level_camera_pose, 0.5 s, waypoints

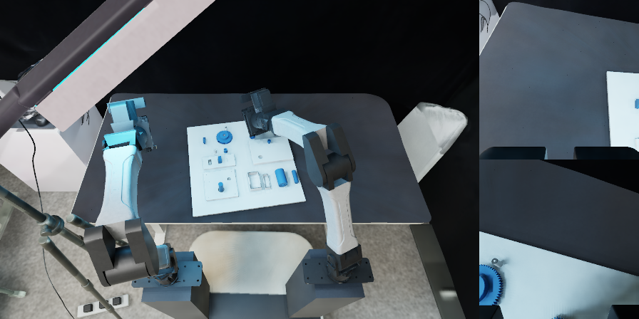R 52 867 698, -30 72 63, 90 0 43, 28. L -286 720 518, -16 70 69, 97 0 23, 0. Camera 917, 0 84 55, 100 0 0
R513717425470572563590500543028 L429680379484570569597500523000

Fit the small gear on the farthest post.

R512721425471574561590500543028 L428680379484570569597500523000
